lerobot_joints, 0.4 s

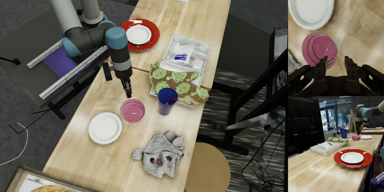R joints -202 -92 117 -131 -92 99, 515 -77 104, 24 -14 -96, -82 50 -28, 36. Camera 858 -348 900, -30 34 -89, 75 67 0
{"j1.pos": -202.4, "j2.pos": -92.1, "j3.pos": 116.9, "j4.pos": -130.8, "j5.pos": -92.2, "j6.pos": 98.5, "grip.pos": 43}

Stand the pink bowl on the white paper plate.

{"j1.pos": -202.7, "j2.pos": -85.1, "j3.pos": 119.9, "j4.pos": -140.7, "j5.pos": -92.2, "j6.pos": 98.2, "grip.pos": 43}
